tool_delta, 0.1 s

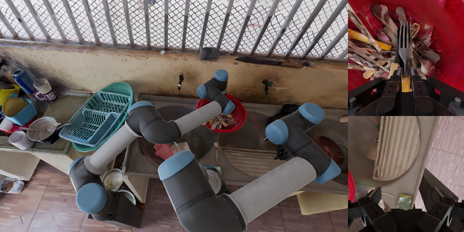R 474 779 348, -3 100 -2, 15 -2 -99, 85. L 330 976 747, 17 98 0, 1 0 100, 13. Camera 1072, 2 83 56, 100 -2 0

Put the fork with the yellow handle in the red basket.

R500500500 L502500509500500500488
